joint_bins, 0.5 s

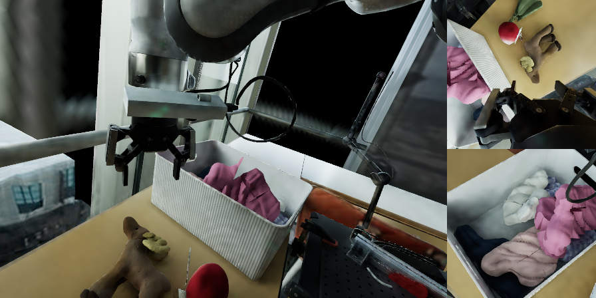R joints 12 40 11 -83 -9 117 56, 649 248 182, -8 -4 -100, 50 86 -7, 88. Camera 400 523 405, 39 -86 -33, -84 -48 25

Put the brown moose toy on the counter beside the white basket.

done
